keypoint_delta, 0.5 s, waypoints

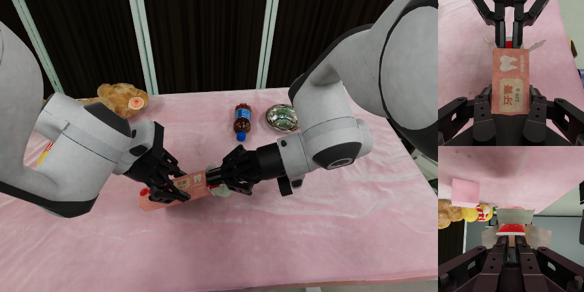R -4 568 423, -93 35 -6, 7 0 -100, 10. L -77 595 414, 66 75 5, 7 0 -100, 43. Camera 725, 1 74 67, 100 -1 0

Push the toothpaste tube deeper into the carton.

R499506498502502495501502504 L502494502500499540506499460
